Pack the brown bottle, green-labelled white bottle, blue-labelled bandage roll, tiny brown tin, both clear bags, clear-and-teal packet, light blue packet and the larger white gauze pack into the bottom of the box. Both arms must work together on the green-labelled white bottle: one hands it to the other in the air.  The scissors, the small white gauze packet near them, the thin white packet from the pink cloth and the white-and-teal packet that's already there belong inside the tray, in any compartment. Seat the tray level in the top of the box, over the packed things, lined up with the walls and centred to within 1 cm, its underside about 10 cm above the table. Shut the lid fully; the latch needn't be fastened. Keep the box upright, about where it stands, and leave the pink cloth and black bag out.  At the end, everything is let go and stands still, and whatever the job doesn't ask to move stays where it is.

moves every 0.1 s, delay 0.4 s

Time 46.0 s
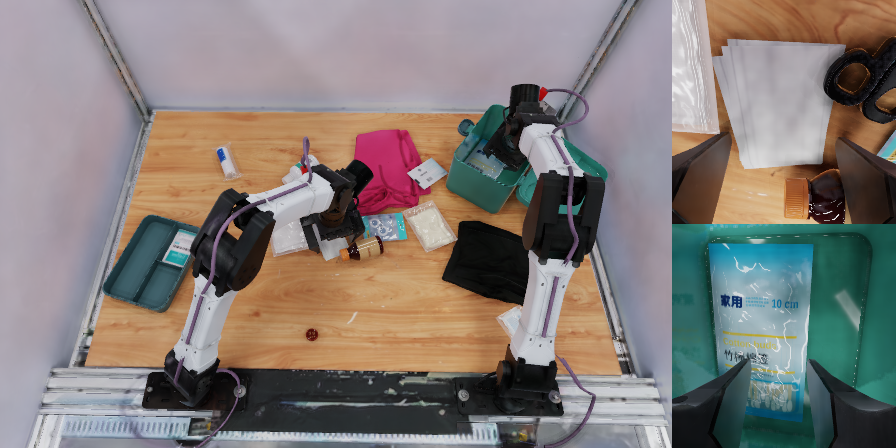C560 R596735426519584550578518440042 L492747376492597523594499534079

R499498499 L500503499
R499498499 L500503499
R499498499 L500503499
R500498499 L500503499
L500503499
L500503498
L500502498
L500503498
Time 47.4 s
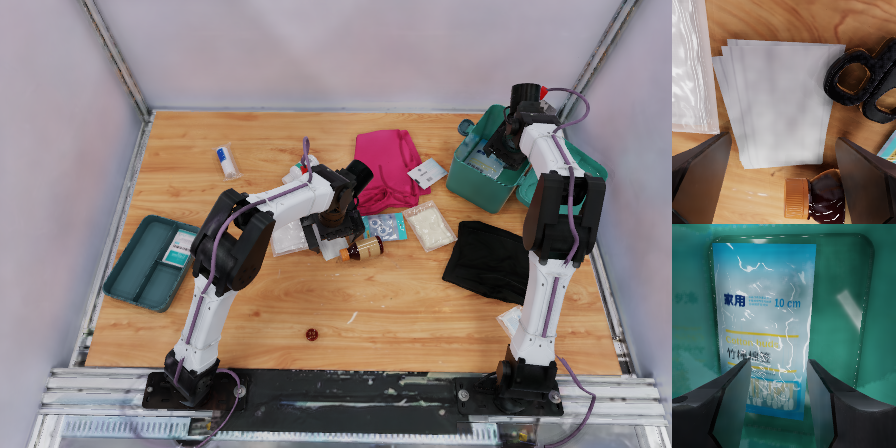C560 R596734426519584551579518441042 L492747376492597523594499534079

R498455502504499499500 L500509498
R498458499503498499500 L500509498
R493455495502496499500 L500509498499501500460
R489453491502494498500 L500509498499500500460
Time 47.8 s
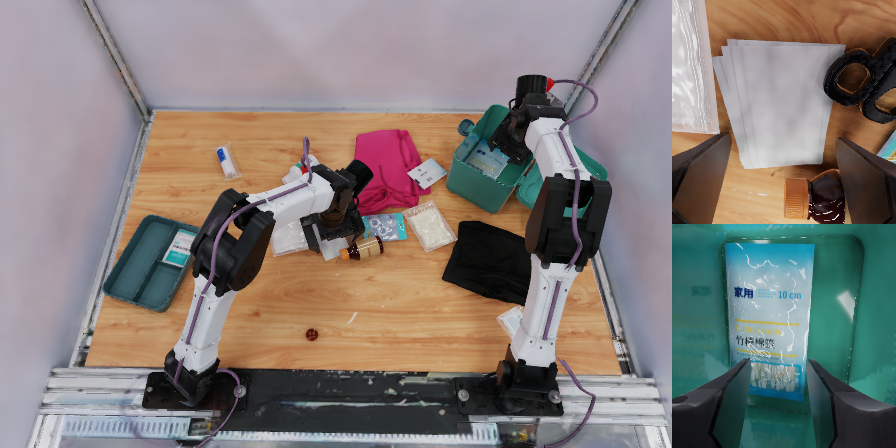C560 R596725425519583553579520442042 L492747376492597523594499533079

R482458486500490498540 L500509498499500500460
R477464482498487497540 L500507498499500500460
R469478477495483497534 L500507497499500500460
R462489474493480496507 L500507497499500500460
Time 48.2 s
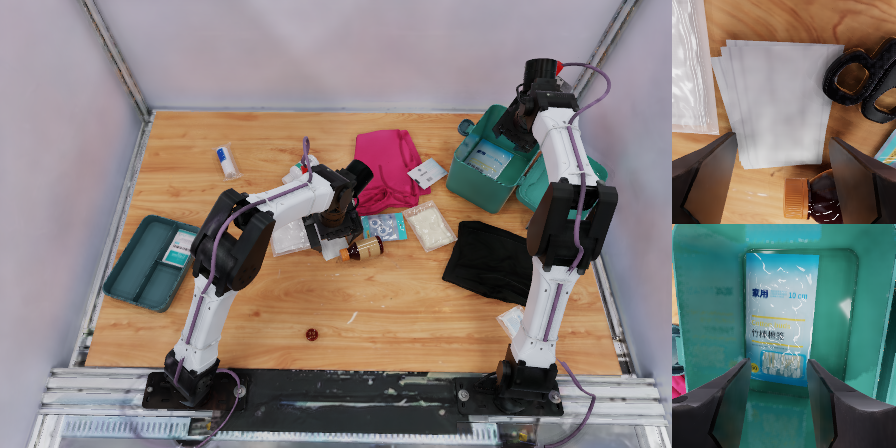C560 R596713425518581556580521443042 L492747376493597523594499533062

R457500471492477496500 L500507497
R457509467490476496500 L500507497
R467513474491481497500 L500507497
R469515476491481496500 L500507497
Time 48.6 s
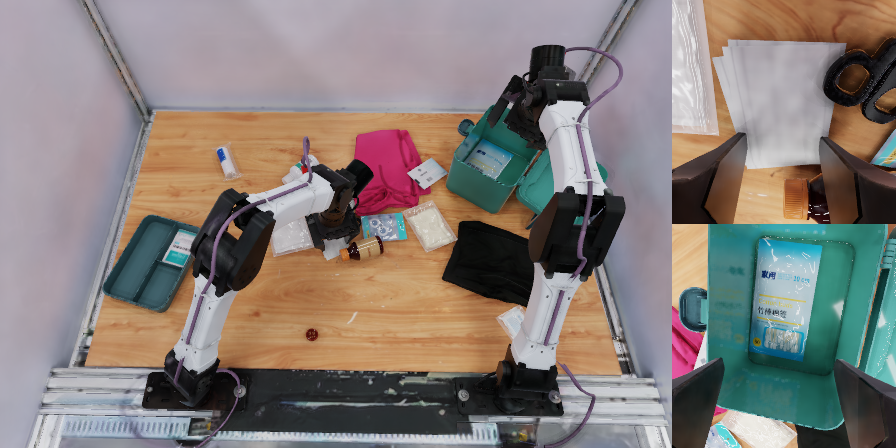C560 R592702419515581557586518452084 L492747376493597523594499533054

R468516475492480496500 L500507497
R471516477492483497500 L499507497
R467513475493481497500 L499507498
R465511475494480497500 L500507497
